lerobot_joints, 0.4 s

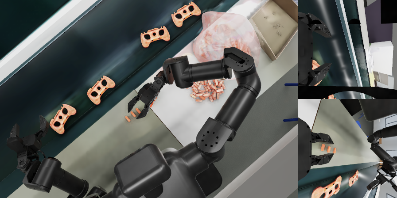R joints -65 -69 103 -119 -33 -1 43, 241 -56 39, -27 73 -62, 94 34 -1, 44. L joints 1 10 23 -132 -28 66 -61, 480 359 111, 78 -17 -60, -23 -97 -3, 108. Camera 211 -120 1350, 4 -2 -100, -54 -84 0
{"right_j1.pos": -64.8, "right_j2.pos": -68.8, "right_j3.pos": 103.0, "right_j4.pos": -119.5, "right_j5.pos": -33.3, "right_j6.pos": -1.0, "right_j7.pos": 43.5, "right_grip.pos": 40, "left_j1.pos": 0.9, "left_j2.pos": 10.4, "left_j3.pos": 22.6, "left_j4.pos": -132.2, "left_j5.pos": -27.8, "left_j6.pos": 66.5, "left_j7.pos": -60.6, "left_grip.pos": 100}

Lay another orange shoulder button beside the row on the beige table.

{"right_j1.pos": -73.5, "right_j2.pos": -70.2, "right_j3.pos": 102.6, "right_j4.pos": -126.7, "right_j5.pos": -23.5, "right_j6.pos": 11.8, "right_j7.pos": 54.1, "right_grip.pos": 41, "left_j1.pos": 0.9, "left_j2.pos": 10.4, "left_j3.pos": 22.6, "left_j4.pos": -132.2, "left_j5.pos": -27.8, "left_j6.pos": 66.5, "left_j7.pos": -60.6, "left_grip.pos": 100}
